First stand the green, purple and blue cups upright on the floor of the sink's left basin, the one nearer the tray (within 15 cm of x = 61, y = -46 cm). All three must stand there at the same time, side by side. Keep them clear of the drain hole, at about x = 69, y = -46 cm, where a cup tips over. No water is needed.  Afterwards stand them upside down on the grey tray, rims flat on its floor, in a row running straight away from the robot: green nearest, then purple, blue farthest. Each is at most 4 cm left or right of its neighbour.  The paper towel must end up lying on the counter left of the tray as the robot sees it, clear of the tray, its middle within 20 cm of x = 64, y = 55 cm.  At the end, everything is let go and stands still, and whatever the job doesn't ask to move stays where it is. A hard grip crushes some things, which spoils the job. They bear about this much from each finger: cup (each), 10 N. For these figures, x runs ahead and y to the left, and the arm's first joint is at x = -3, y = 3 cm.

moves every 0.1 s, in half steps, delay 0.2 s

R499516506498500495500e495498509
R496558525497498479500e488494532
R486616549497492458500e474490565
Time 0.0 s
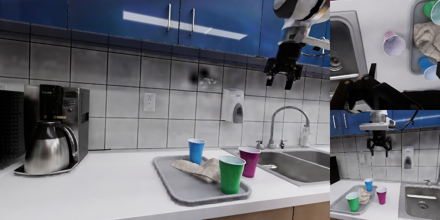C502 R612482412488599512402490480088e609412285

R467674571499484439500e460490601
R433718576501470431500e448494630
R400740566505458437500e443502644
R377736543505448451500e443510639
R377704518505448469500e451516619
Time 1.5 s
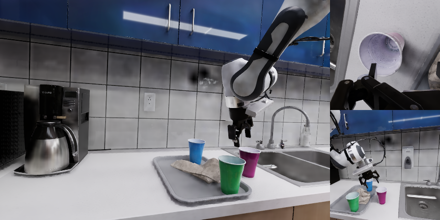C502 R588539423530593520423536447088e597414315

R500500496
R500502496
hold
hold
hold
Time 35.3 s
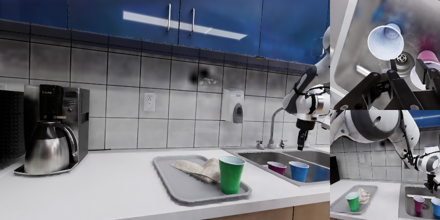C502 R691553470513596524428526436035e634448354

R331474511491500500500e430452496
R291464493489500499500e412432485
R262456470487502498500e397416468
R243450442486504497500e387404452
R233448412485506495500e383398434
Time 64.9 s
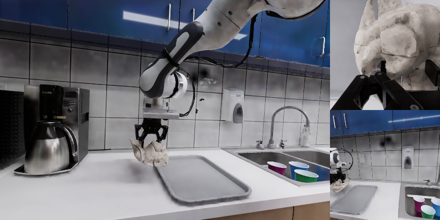C502 R482550420495599509404498471061e562434336

R432510502501514494490
R423514502501516494490
R440512503499512493490
R444530505499510493490
R449548508501510494490
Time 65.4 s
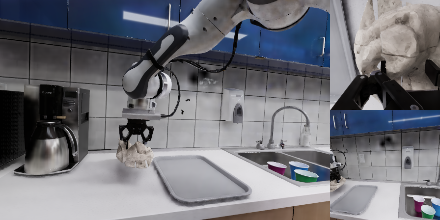C502 R467552417495599510402497479061e554441338

R463544511501508494490
R474560512501506494490
R482572513501506494490
R493576514500504496490
R496580516
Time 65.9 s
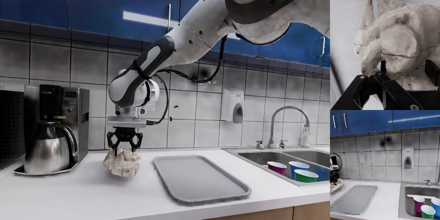C502 R461561416497600509401498483061e548449339

R498554517504500497527
R499530515503500499527
R499506515503500499527
R500494513503500499520
R501494512503500499511
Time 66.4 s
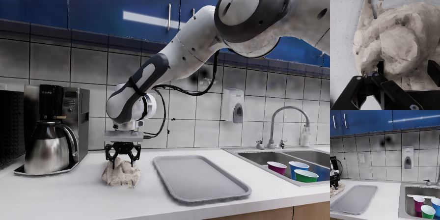C502 R460571417498600509401499484081e545455341

R504496509
R505500507
R504500504
R503500504
hold
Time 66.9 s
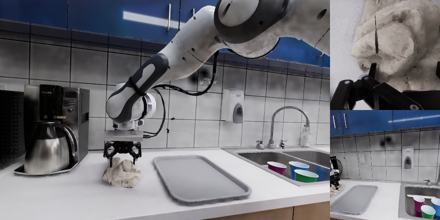C502 R460571418498599510401500484087e545455342

hold
hold
hold
R503472495
R503442490
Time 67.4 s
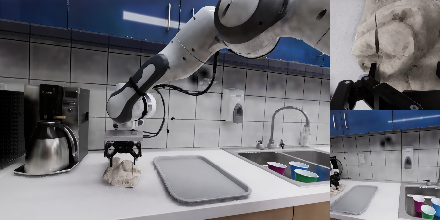C502 R460570419498599511401500484087e546454341

R505406482
R510376476
R512360468
R515356461
R515398461
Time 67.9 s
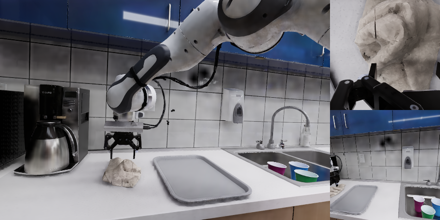C502 R459557420498599511401499485087e547451340

R516444463
R516482468
R515502470
R512506472
R510500476
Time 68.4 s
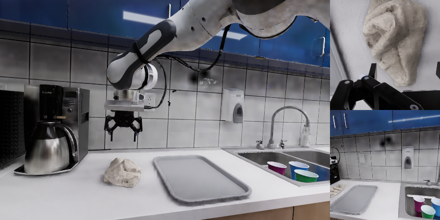C502 R460544418498599511401500485087e551444337

R506496479
R505492485
R503492490
R502494496
hold
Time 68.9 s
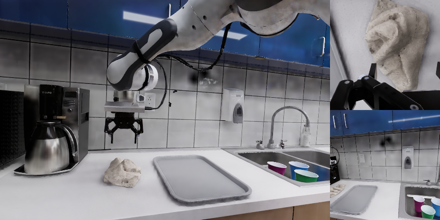C502 R461544415499599510401500484087e551442336

hold
R496504503
R496504504
R496502504
R494502504
R496502504
R496502503
R496504503
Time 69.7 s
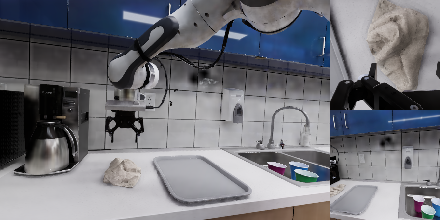C502 R462544414499599510401500484087e552441336

R496504503
R507506513e500504504
R535510542503500499500e509502513
R582516586506498496500e524500528
R640522636511494492500e543498544
R702530676513490487500e565494557
R665522635511490488500e552494544
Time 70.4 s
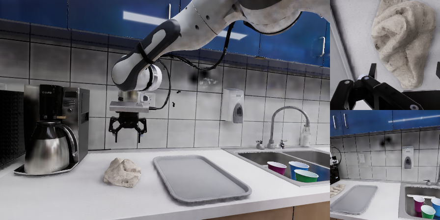C502 R473546427499599513401501485087e556441340

R701524639512488486500e564492546
R743526640512484481500e580488545
R691520601510486485500e563488532
R750522608509484482500e585484536
R802524603509480478500e605480533
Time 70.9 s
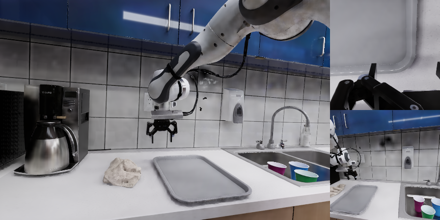C502 R509552453506598518402509482087e567441348

R738514571505482480500e582480519
R787518557504480479500e601478517
R820520536501476476500e614474510
R743512515501480480500e589476502
R783516495499478479500e603476496
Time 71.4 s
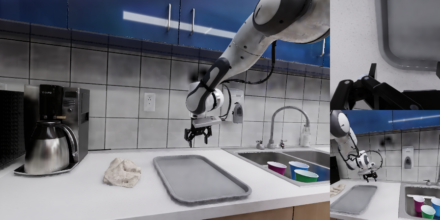C502 R561558471515596523405521475087e584441355

R801520468496474478500e612474487
R724510465496478482500e584476484
R747514441494478481500e595476476
R750514418491474482500e598476469
R762518393488472483500e606474459
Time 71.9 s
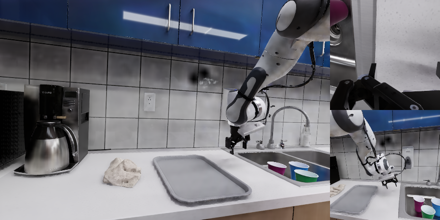C502 R615564469523595523411530467087e604439356

R689510414493478487500e579478464
R670508407492478489500e572478460
R640506405492478489500e561478459
R627504403491478491500e556480456
R610502410493480492500e550480458
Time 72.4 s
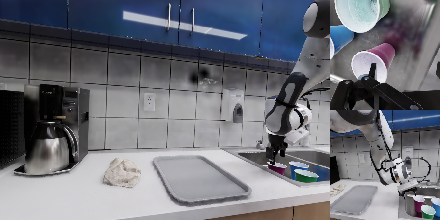C502 R659570451529594520418535455087e621437351

R576496433494484495500e535482466
R535490462496486496500e517484475
R504486484497490496500
R491484495499490497500
R490484497499492497500
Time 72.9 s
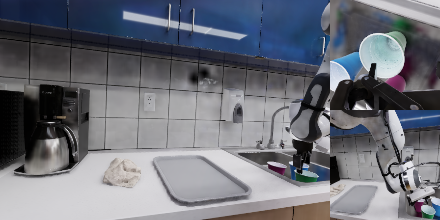C502 R673572441529594519420535451087e627436348

R496486496499492497500
R500486496499492497500
R500488496499494497500
R502490496
R502496496
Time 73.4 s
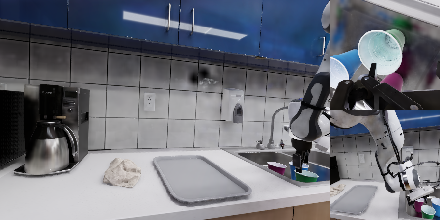C502 R671571441529594520422535448087e627435347

hold
hold
hold
hold
hold
